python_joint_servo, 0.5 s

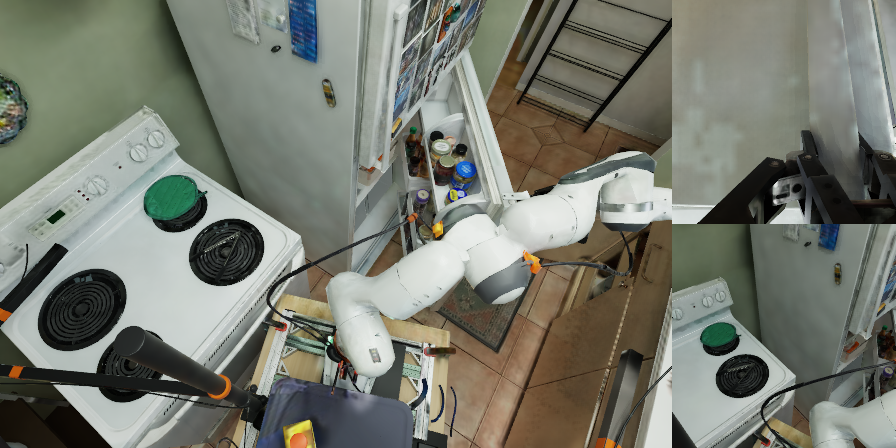R joints -56 39 -1 -67 41 72 -130, 480 -402 222, 24 74 -63, -95 31 -1, 30. Camera -249 -5 1138, 50 12 -86, 24 -97 0
arm.servo_j([-0.979, 0.688, -0.023, -1.169, 0.720, 1.259, -2.266])
arm.gripper.move(0.030)

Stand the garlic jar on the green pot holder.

arm.servo_j([-0.991, 0.681, -0.013, -1.177, 0.711, 1.251, -2.273])
arm.gripper.move(0.068)
